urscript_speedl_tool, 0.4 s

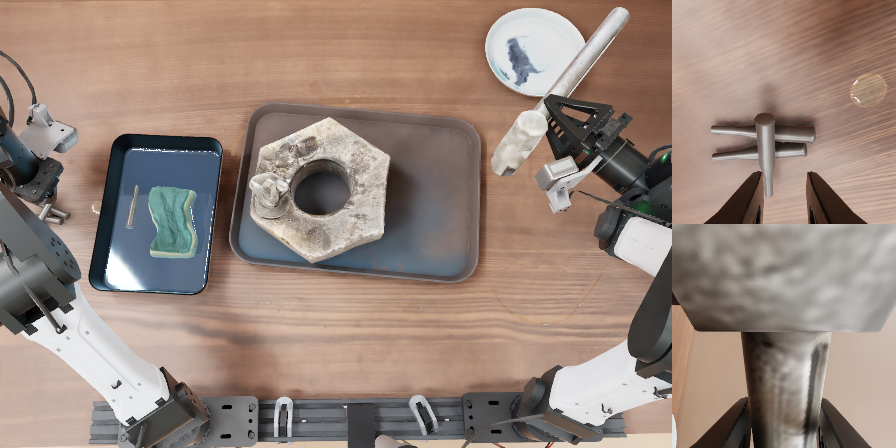R 298 695 383, -71 -1 70, 0 -100 -1, 31. L -459 842 312, -8 99 -7, 93 5 -36, 22. Camera 913, 0 95 30, 100 -1 0

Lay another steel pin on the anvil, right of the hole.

speedl(in_tool([0.000, 0.000, 0.000, 0.00, 0.00, 0.00]), a=5) # right
rq_move(255) # right
speedl(in_tool([-0.002, -0.004, 0.003, 0.00, -0.01, 0.01]), a=5) # left
rq_move(194) # left
